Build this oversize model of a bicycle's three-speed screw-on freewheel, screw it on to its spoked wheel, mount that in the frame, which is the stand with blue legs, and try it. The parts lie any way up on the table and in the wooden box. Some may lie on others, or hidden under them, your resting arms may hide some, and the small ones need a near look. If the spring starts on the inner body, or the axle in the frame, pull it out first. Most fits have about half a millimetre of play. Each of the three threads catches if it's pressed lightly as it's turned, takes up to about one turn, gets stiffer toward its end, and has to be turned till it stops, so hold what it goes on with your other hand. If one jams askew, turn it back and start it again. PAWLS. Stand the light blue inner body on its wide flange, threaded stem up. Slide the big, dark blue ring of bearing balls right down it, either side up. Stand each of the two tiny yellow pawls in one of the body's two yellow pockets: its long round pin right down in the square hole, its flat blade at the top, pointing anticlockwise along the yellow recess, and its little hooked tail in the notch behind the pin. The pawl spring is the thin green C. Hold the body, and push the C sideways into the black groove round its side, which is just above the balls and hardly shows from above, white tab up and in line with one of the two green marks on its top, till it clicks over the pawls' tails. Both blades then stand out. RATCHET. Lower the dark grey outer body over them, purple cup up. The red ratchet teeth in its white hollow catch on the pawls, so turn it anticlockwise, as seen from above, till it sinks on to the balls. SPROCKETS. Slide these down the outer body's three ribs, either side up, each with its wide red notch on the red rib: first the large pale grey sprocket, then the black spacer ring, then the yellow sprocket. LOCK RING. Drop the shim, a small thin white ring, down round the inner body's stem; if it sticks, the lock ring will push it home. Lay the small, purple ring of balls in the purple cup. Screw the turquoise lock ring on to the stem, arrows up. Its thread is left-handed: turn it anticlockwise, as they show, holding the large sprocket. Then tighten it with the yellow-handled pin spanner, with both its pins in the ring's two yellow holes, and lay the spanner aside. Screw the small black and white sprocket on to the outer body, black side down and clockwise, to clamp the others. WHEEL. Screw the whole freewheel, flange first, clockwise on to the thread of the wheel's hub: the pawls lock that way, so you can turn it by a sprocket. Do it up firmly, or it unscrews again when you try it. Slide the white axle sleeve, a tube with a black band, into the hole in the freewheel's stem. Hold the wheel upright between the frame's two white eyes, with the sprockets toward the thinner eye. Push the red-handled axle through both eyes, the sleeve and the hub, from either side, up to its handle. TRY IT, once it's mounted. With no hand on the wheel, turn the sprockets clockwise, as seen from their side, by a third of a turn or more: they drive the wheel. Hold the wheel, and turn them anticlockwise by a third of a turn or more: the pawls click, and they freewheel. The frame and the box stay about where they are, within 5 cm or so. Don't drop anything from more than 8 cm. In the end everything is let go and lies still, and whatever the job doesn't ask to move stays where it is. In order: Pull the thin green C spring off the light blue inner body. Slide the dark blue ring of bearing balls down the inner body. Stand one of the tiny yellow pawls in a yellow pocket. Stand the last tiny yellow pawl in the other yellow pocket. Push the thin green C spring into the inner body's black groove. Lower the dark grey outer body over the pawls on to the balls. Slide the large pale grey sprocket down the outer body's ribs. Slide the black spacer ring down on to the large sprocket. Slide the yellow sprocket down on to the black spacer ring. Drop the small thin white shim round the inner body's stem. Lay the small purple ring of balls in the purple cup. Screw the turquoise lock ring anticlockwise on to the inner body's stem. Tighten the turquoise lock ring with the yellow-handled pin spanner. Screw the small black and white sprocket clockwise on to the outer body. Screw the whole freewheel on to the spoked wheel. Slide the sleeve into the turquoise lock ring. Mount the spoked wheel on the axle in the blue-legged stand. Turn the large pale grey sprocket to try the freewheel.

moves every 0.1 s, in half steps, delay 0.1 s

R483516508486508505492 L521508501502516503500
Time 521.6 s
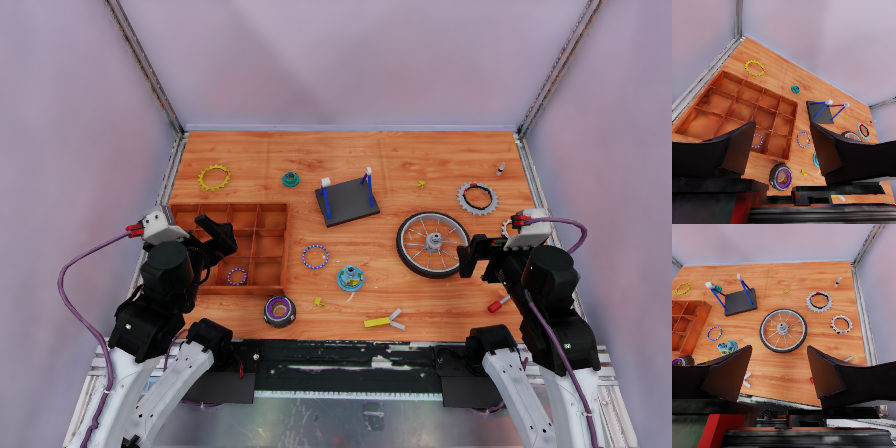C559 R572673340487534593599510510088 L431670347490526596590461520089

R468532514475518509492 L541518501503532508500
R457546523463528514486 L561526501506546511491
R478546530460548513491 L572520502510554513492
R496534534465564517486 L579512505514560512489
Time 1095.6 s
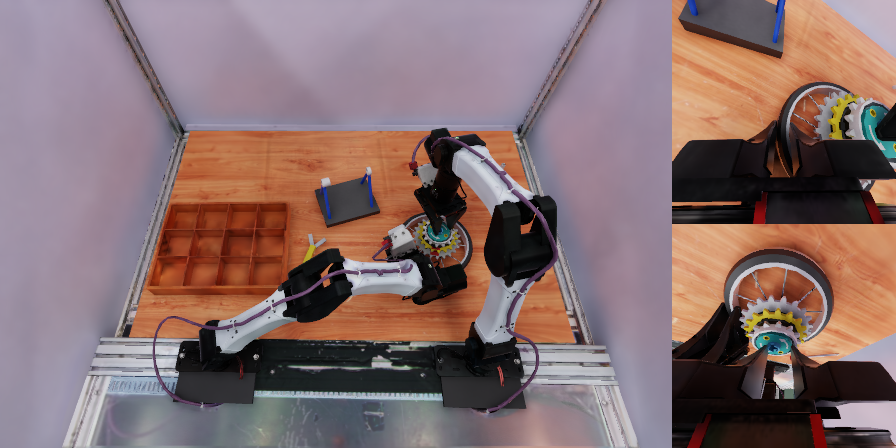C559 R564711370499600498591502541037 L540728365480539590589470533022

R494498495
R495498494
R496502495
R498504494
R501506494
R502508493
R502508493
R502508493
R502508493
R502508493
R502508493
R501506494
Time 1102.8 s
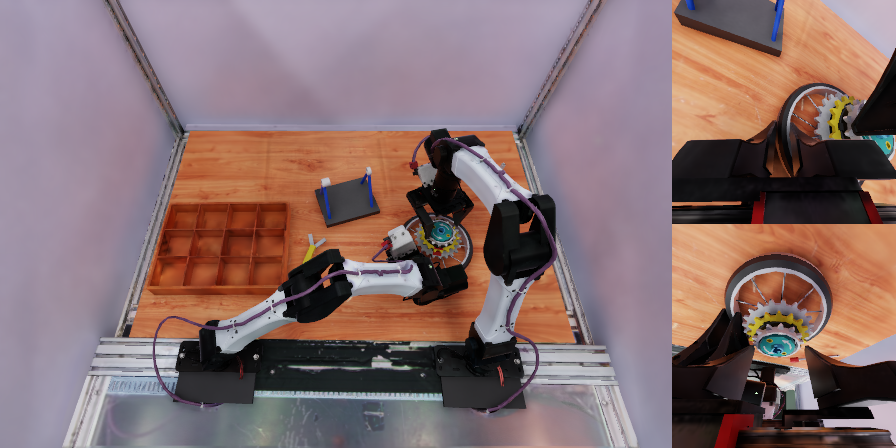C559 R564712371499600499592501540081 L541728365481539590588467533023

R500510490
R500510490
R500508490
R499504496
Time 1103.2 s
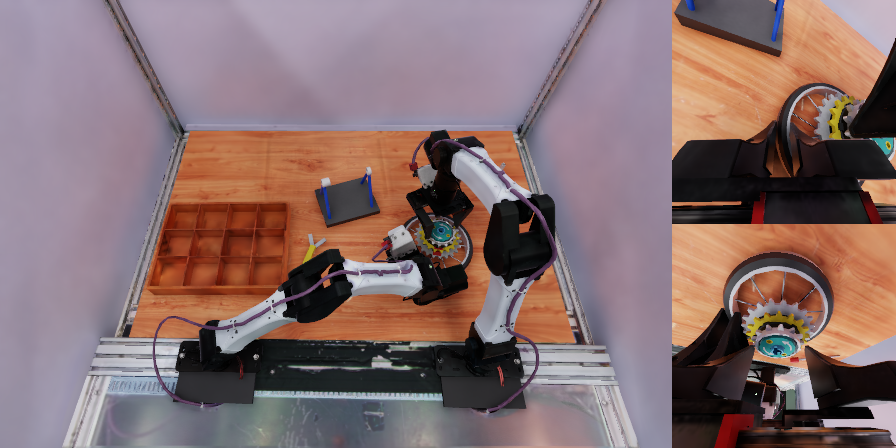C559 R565713371499600498592501540081 L541728365481539590588467533023

hold
hold
R497500500500500500460
R499500498500500500460
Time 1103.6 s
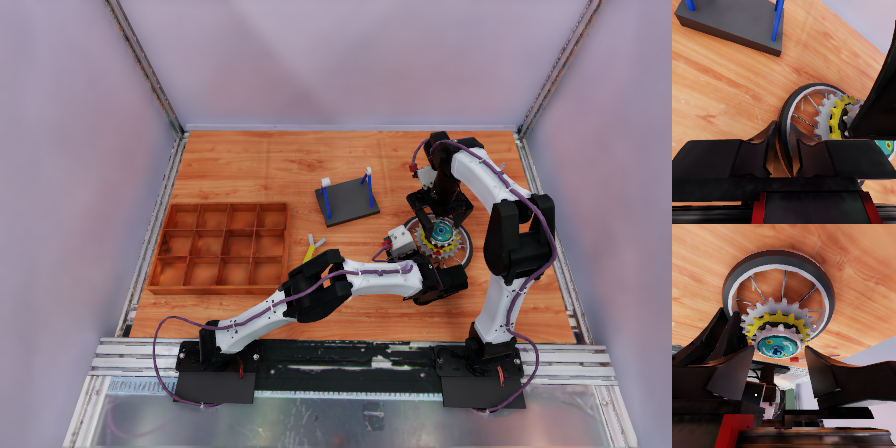C559 R565713370499600498592502540076 L541728365481539590588467533023

R500500500500500500460
R501500502500500500460
R500500500500500500460
R500500500502500499460
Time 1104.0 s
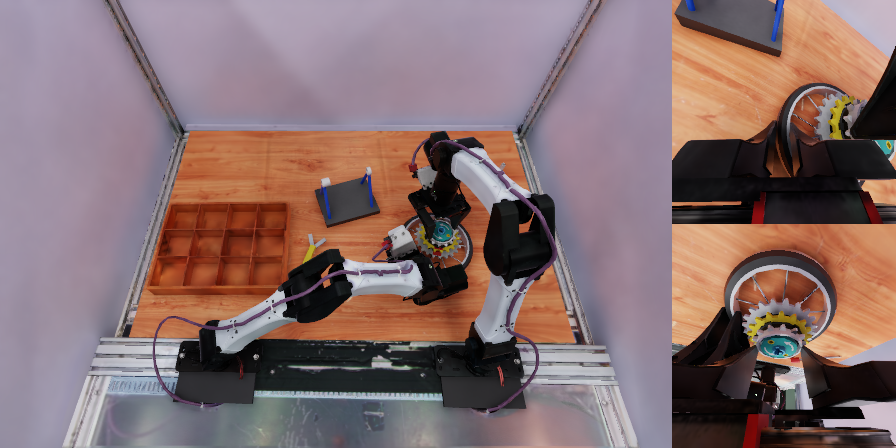C559 R564713370498600497592503540068 L541728365481539590589467533023

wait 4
R503500500500512500490
R503500500500524500490
R501500502500538500490
R500500500500548500490
R500500500500554500490
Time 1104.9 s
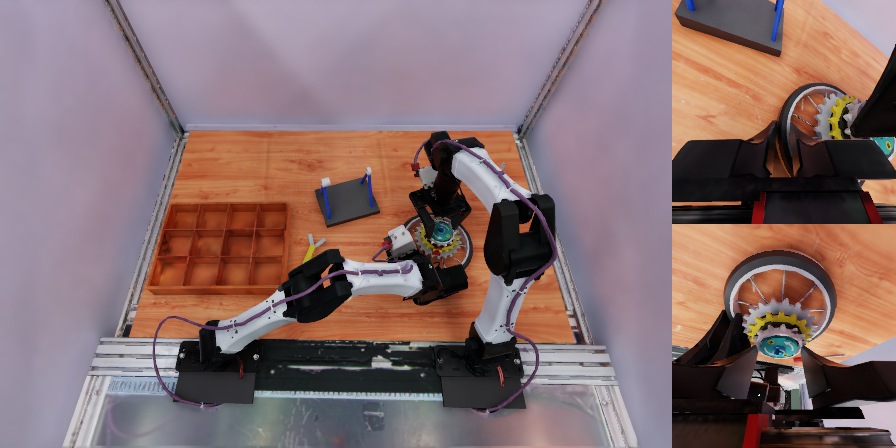C559 R564713370499600498594502533068 L541728365481539590589467533023

R500500500500556500490
R500500500500558500490
R498500501500558500490
R498500501500560500490
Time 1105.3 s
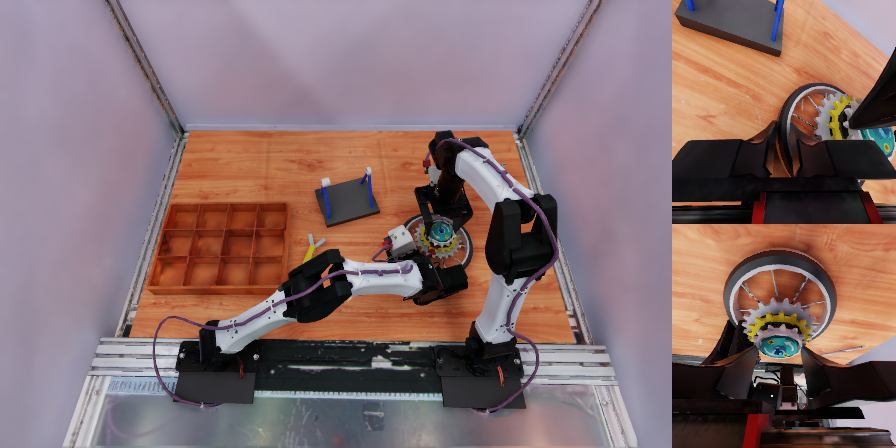C559 R565713370499600498599502511068 L541728365481539590589467533023

R497500500500560500490
R497500500500560500490
R496500501500562500490
R497498502500566500490
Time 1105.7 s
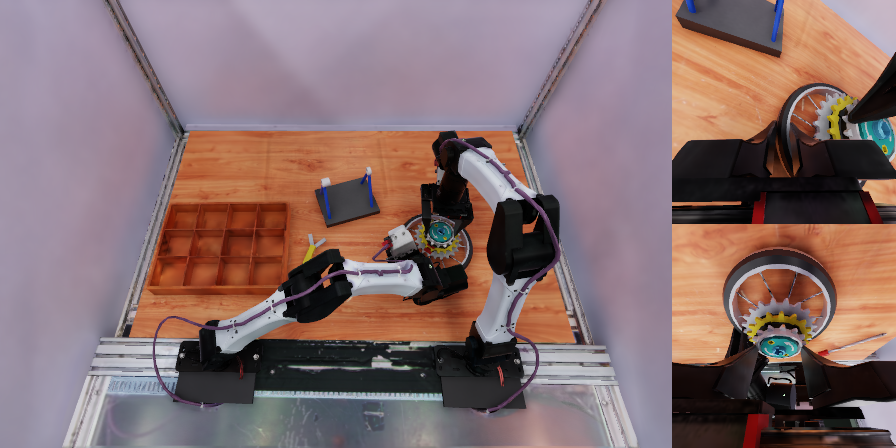C559 R564713370499600497600501491068 L541728365480539590589469533023

R499496506501570502490
R500496510503574500490 L506502501502500493500
R502494516504576499490 L510502500501500492500
R503494520506578498490 L510502500501500492500
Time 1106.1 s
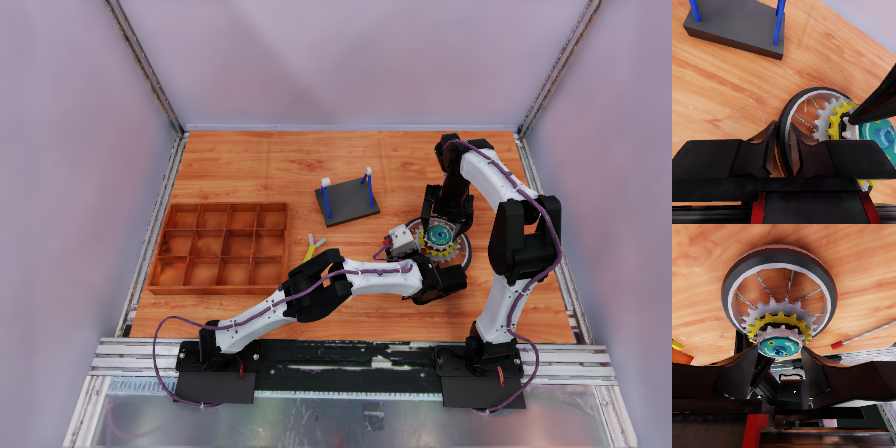C559 R564714368498600494596500472069 L539728365479538590590472532024

R500500500500500500490 L512502499500498490500
R500500500500500500490 L513502497499500488500
L513502497499500488500
L513502497499500488500
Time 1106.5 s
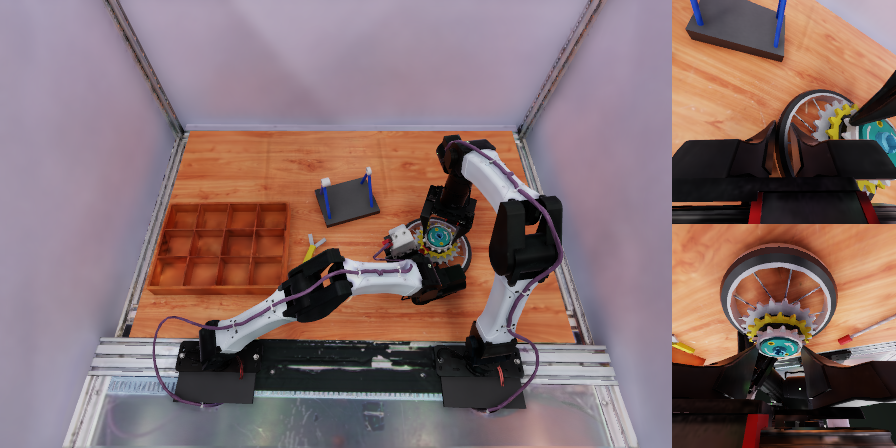C559 R564714367498600492593499464069 L539728365479537590591473532025

L513502497499500488500
R501500504502500499515 L513502497499500488516
R500500503502500499515 L513502497497500490516
R502500503502500499514 L510502497500500493513
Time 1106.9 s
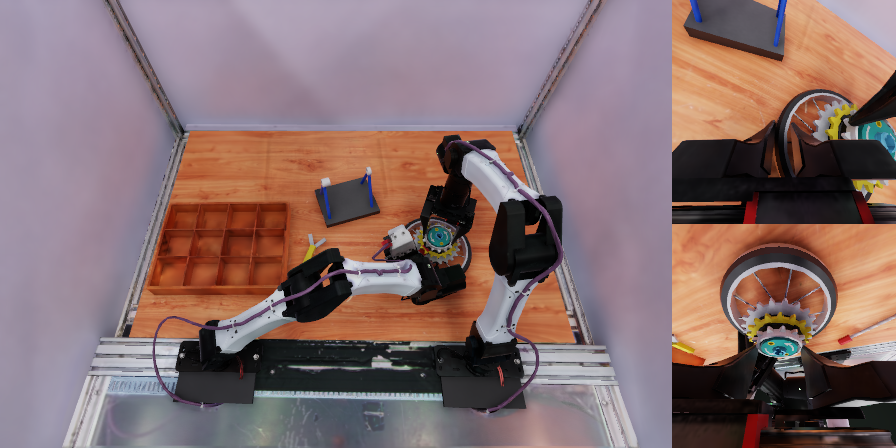C559 R563714367498600492593499464075 L540728365480538590589469533033

R502498499 L498496501
L494496502502500506500
L494496502500500507500
L494496502500500507500
L494496502502500506500
L494496502502500506500
L494496502502500506500
L494496502502500506500
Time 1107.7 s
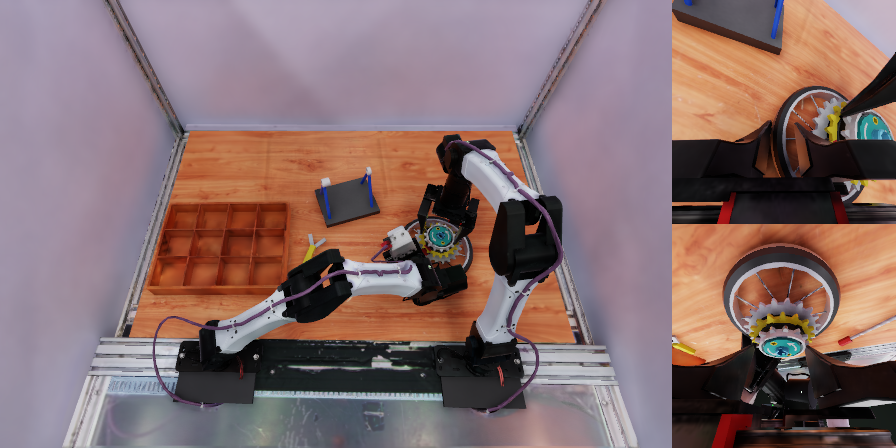C559 R564714367498600493593499464082 L541729365482540590588466533039

L494498502502500506500
L492498503
L494500505
L495500504
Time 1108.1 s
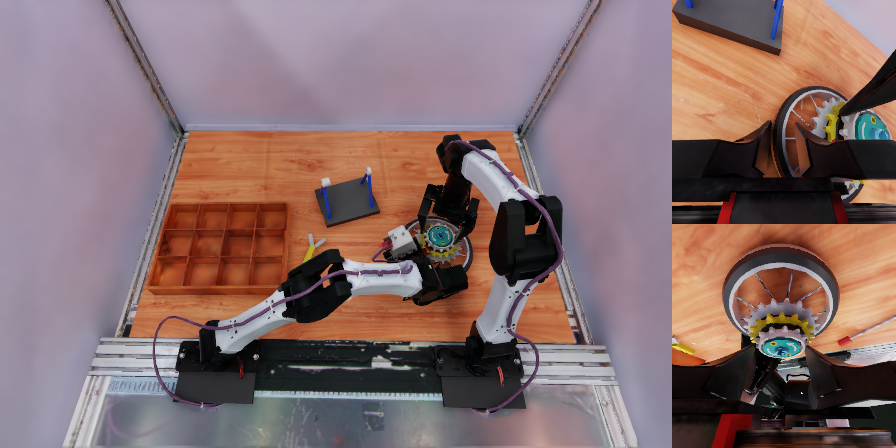C559 R564714367498600493593499464082 L541728365481540590588467533039

L495500504
L495500504
L495502504
L495502504
L495502504
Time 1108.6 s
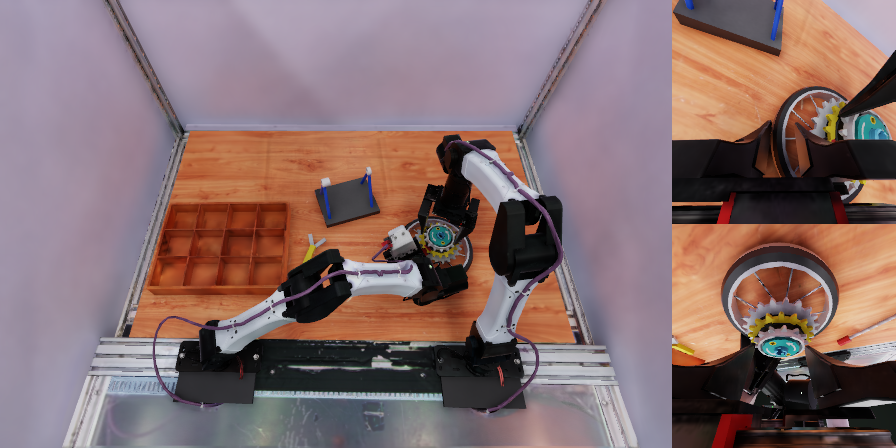C559 R564714367499600493593499464082 L541728365481540590588467533039

L497502502
L497504502
L497504502
L498504501
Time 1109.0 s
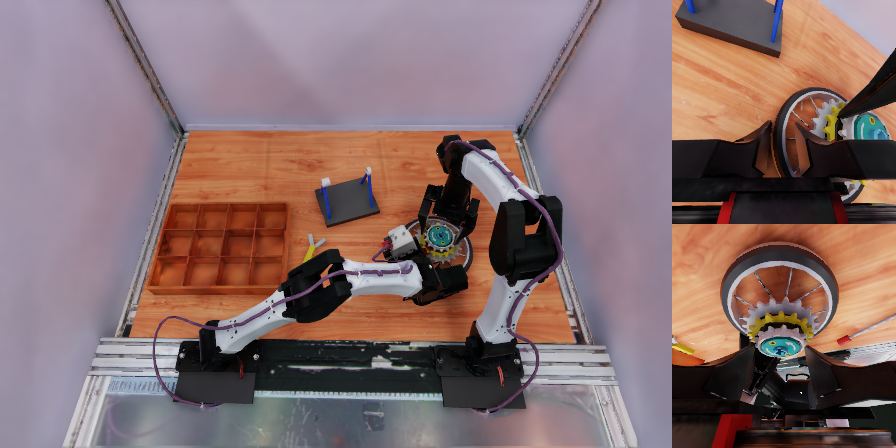C559 R564714367499600492593499464082 L541728365481539590589468533039

L498504501
L499506498
L497506500
L499506498
L498504501
L499504498
L499504498
L499504498
R501470504 L498504501
R504440505 L498504501
R503436508 L499504498
R523454523506498498492 L499482498
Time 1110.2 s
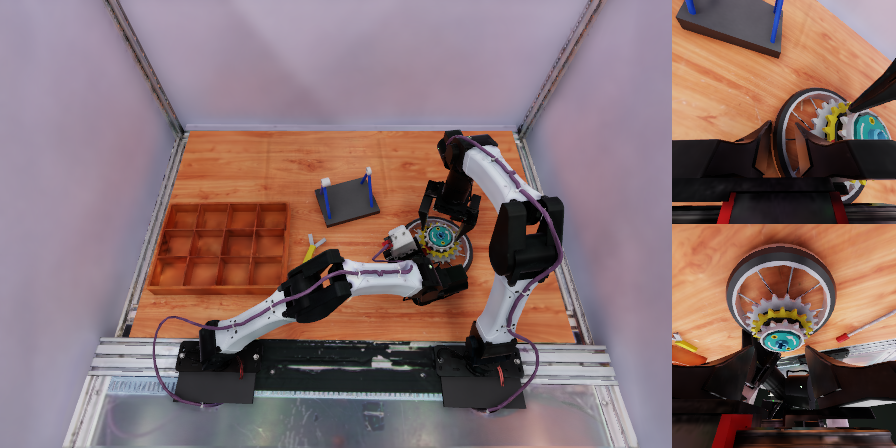C559 R564709369498600494593500464082 L541727365481538590589468532039

R544480534509498495492 L499460498
R550492539511498494494 L498452501
R560504555514496492490 L496436501499502498500
R561512566517492489491 L491426502499504498500
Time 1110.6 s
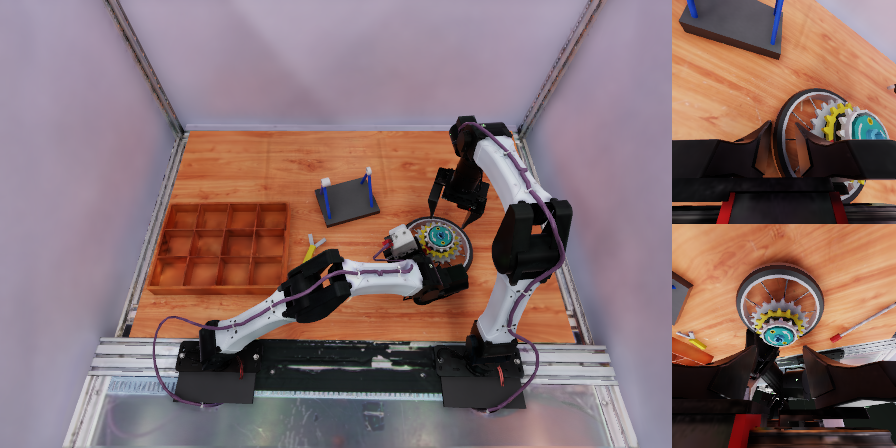C559 R568703373498600500593502463074 L541726365481538590589469533039

R564518580520492490493 L488416501499506498500
R570520588524492489490 L468412502500514500500
R571518592526492488490 L448418505498522501500
R571518592527490486493 L436428509497528502500
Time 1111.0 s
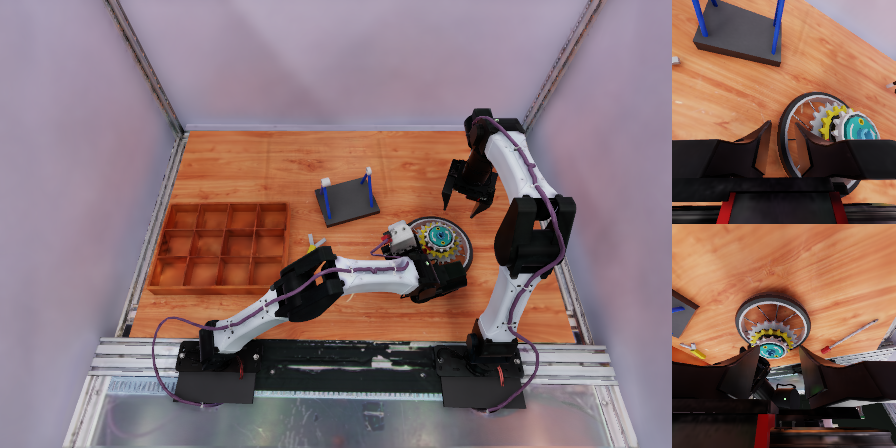C559 R577704381501600507593502464060 L536721364482538591592474529039

R570516595529490488490 L447428516498532497500
R572516596530490487491 L461434518495536494500
R573514598530492487493 L464446512495540496500
R572514601530492487490 L466448511495544496500
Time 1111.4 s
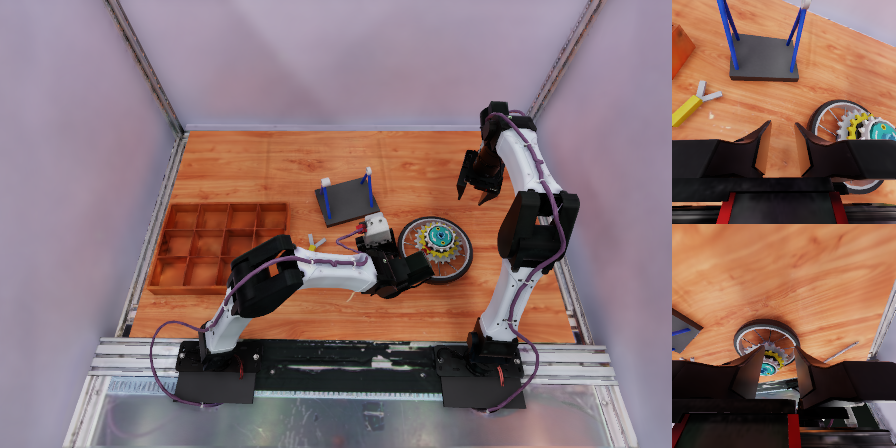C559 R587706392504598518594502466048 L521716365489539592597483519039

R574514602530492487491 L466448511495546496500
R572514601530492487494 L467446510495546496500
R572512601530492487491 L467444510495548496500
R572510601532492486491 L466446506496548498500
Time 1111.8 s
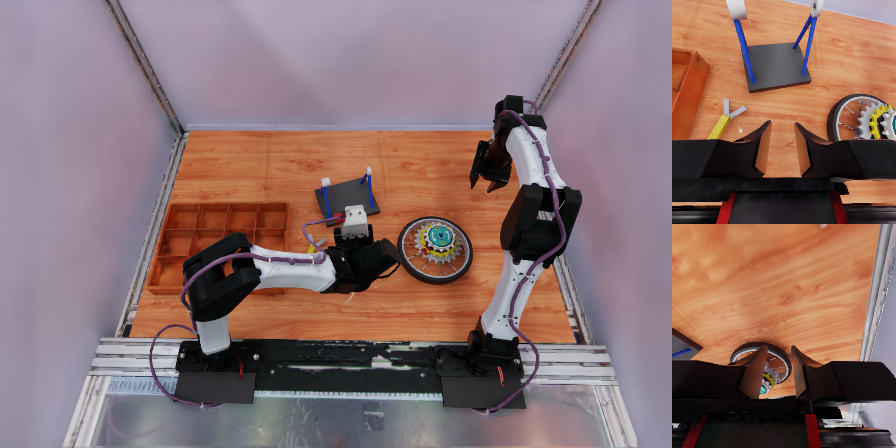C559 R596708403507595529595502468038 L508712366501542591599489505039

R571508602533492487493 L464452502496550498500
R572508604533492487500 L462454504497550500500
R573508605533492487500 L461454502497552500500
R570506605534492489500 L463454501497552500500
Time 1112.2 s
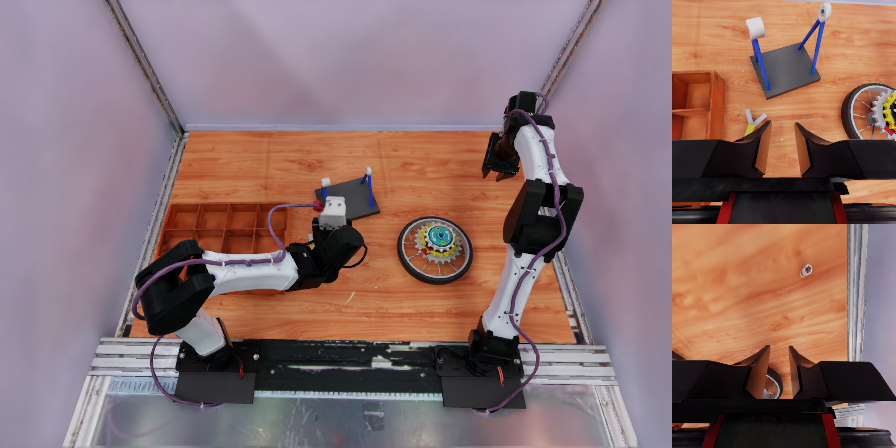C559 R606709413511591539595501470031 L496708368512546588599494490039

R568508604534492489500 L462456499498554501500
R565506601533492490500 L464458495497554502500
R560502598533492490500 L467466493498554504500
R547500580528492494500 L485476487497548502500
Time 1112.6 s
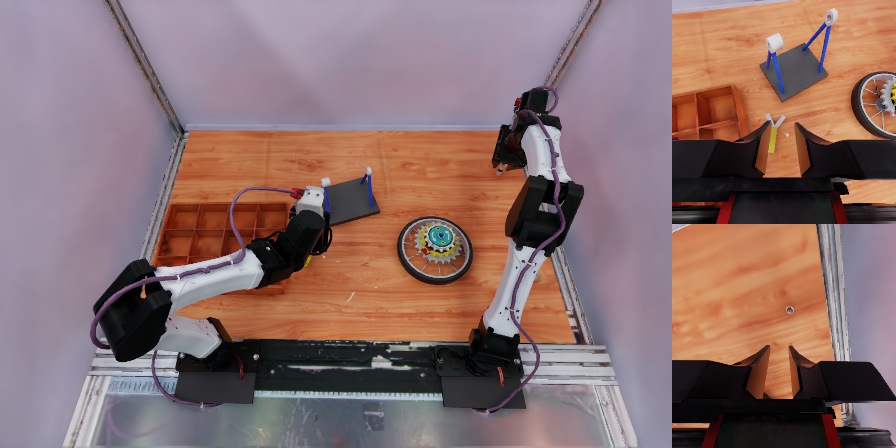C559 R616711424515586549596500471031 L485703370524548585597497475039

R529508561522492496500 L489484483497544502500
R517512548519492495500 L495488481495542504500
R512516541518494497500 L492486483496538501500
R509520538515494496500 L495482486499534498500
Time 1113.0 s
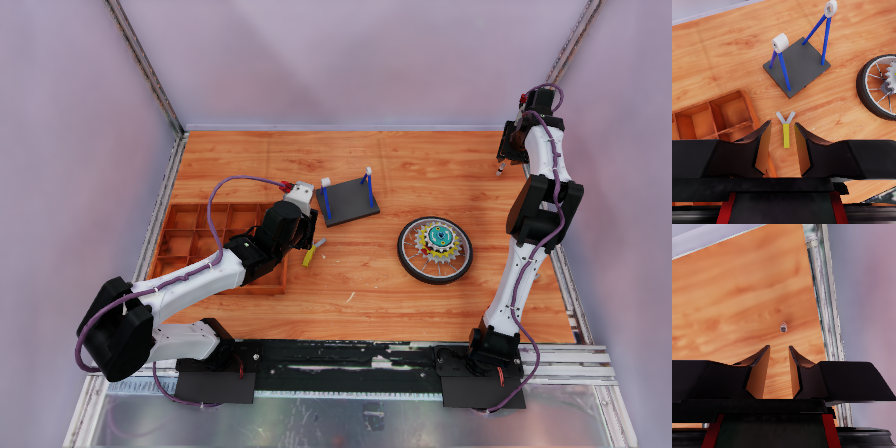C559 R620712430516582555596500472031 L478702370531551580593500463039

R508526530510494497500 L502482486499532496500
R509526528509496498500 L506482485499530496500
R508530524507496500500 L506484485499528496500
R507534522507496500500 L507482487501526494500
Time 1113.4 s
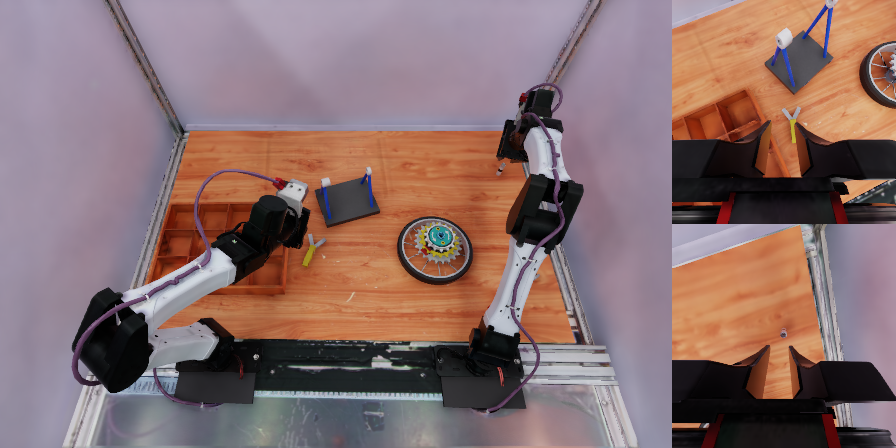C559 R621713432516580557596500473031 L474701370535554576590502457039

R507534522507496500500 L509478488502526493500
R509530521507496500500 L511476489504524492500
R507522522507496500500 L515476491504520492500
R507520520507496500500 L521476491504518489500
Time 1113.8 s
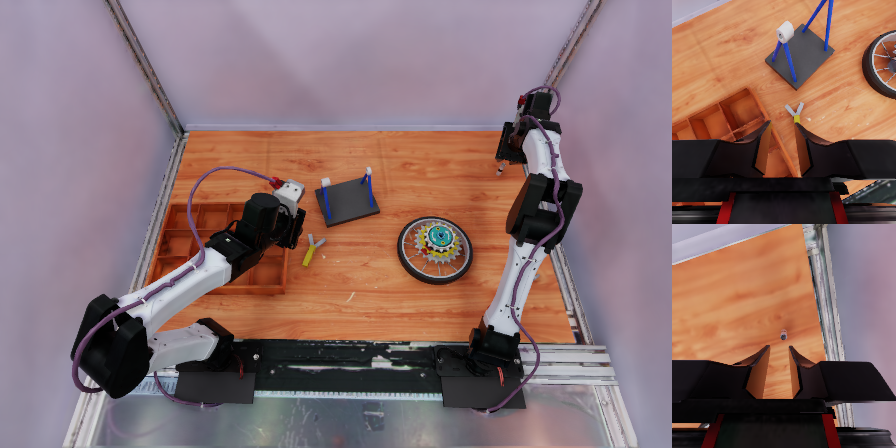C559 R621715432516580557596500473031 L472701370538556574588503453039

R507520520507496500500 L524478492504516489500
R506520518507496500500 L522476493504516489500
R506520518507496500500 L522476493504514489500
R505518516 L522476493504514489500
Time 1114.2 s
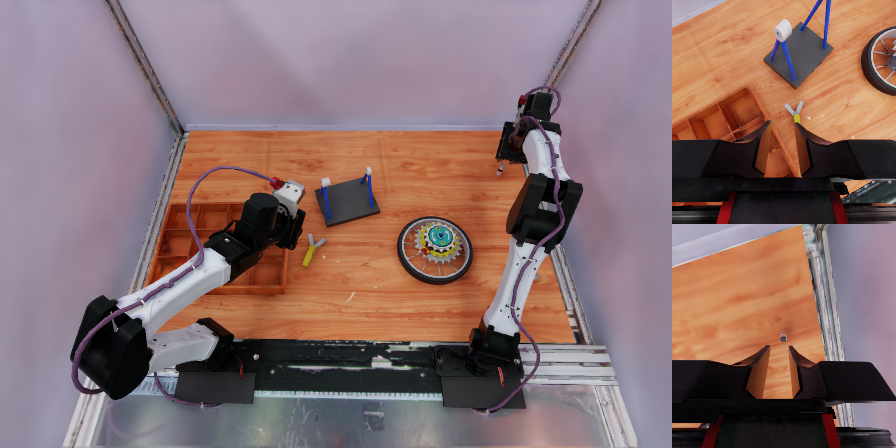C559 R621715433516580558596500473031 L472701369539556573587503451039

R503512513 L519476495504512489500
R502502509 L516480498504510492500
R499494506 L513488500502506493500
R500492503 L510492503502504496500
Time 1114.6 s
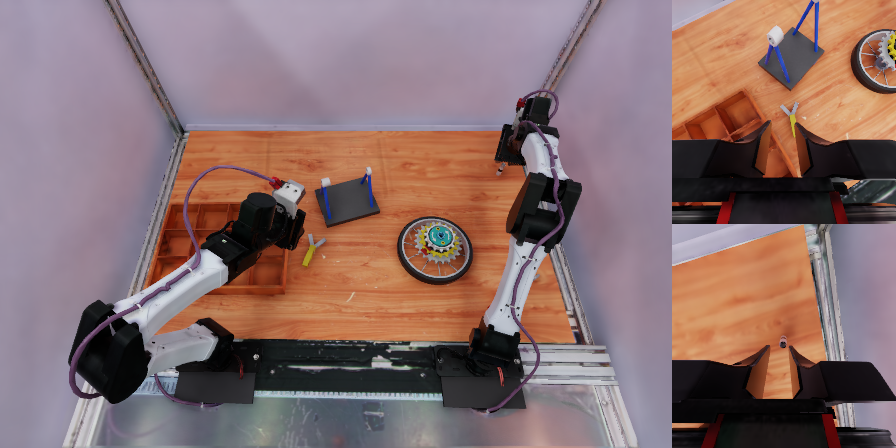C559 R622718434515579560597501475031 L474700368544554572585501447039

R500494500 L506492505
R499496498 L505492506
R499496498 L502492506
R499496498 L500494507
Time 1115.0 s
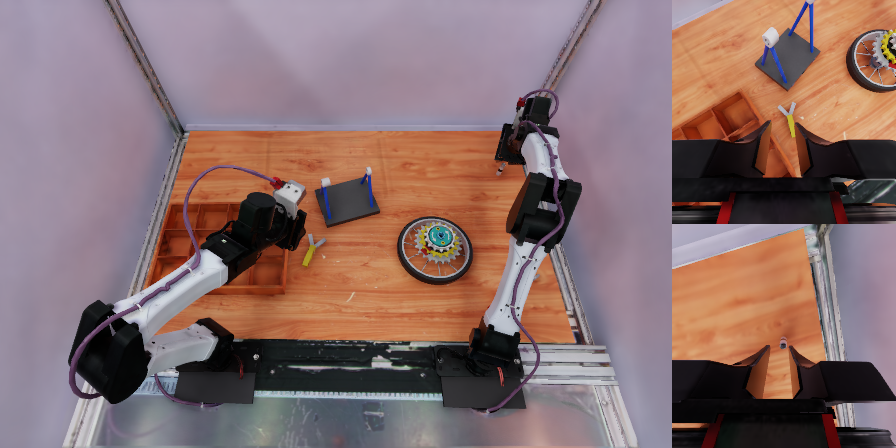C559 R622718435515578560597501475031 L475699368546554571584500446039

R499496498 L501494504
R500496497 L501496504
R499496498 L500498503
R499496498
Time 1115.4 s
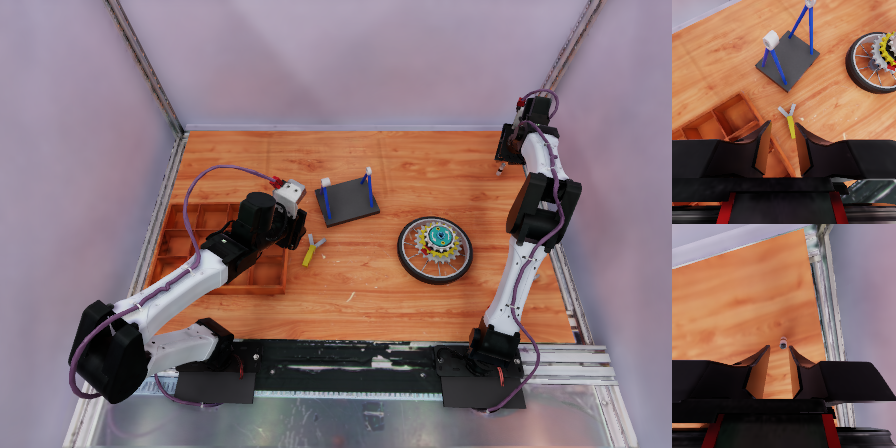C559 R622718435515578560597501475031 L475699368546553571584500446039

R499496498
R500496497
R499496498
R500496497
